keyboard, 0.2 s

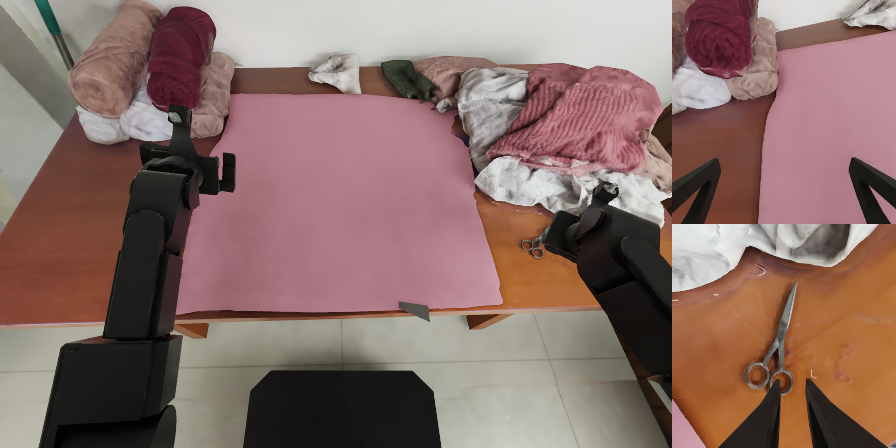R 434 525 261, 19 92 33, 86 1 -51, 19. L -252 424 392, -10 51 86, 98 18 0, 99. Base. Camera 567, 0 86 51, 100 -1 0

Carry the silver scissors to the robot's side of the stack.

R> a1 f5 e1 L> x1
